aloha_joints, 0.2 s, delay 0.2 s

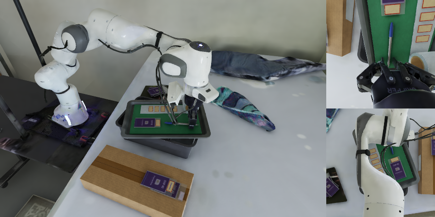R joints 1 35 -9 -73 6 108 -23, 729 -68 139, 0 0 -100, -24 97 0, 34. Camera 805 -671 714, -25 73 -64, 95 32 0
[0.021, 0.607, -0.162, -1.265, 0.097, 1.886, -0.405, 0.39]

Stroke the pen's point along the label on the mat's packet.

[0.023, 0.612, -0.162, -1.268, 0.097, 1.889, -0.401, 0.39]
